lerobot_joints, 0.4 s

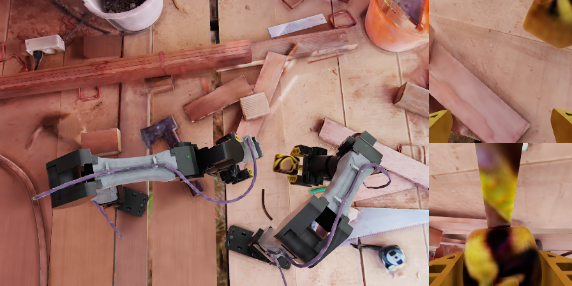R joints -23 97 68 -79 -30 50, 243 -240 103, -6 57 -82, -98 -19 -6, 53. L joints -58 86 52 -15 -4 -4, 221 -99 110, 41 -52 -75, -79 -61 0, 75. Camera 32 -79 1097, 20 7 -98, 32 -95 0
{"right_j1.pos": -22.9, "right_j2.pos": 97.4, "right_j3.pos": 68.1, "right_j4.pos": -79.2, "right_j5.pos": -30.3, "right_j6.pos": 50.2, "right_grip.pos": 57, "left_j1.pos": -57.6, "left_j2.pos": 86.3, "left_j3.pos": 52.1, "left_j4.pos": -14.8, "left_j5.pos": -3.7, "left_j6.pos": -4.1, "left_grip.pos": 81}

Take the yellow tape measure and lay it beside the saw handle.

{"right_j1.pos": -57.0, "right_j2.pos": 74.2, "right_j3.pos": 54.9, "right_j4.pos": -86.3, "right_j5.pos": -27.6, "right_j6.pos": 61.9, "right_grip.pos": 12, "left_j1.pos": -49.5, "left_j2.pos": 93.0, "left_j3.pos": 62.8, "left_j4.pos": -23.1, "left_j5.pos": 0.4, "left_j6.pos": 7.5, "left_grip.pos": 96}
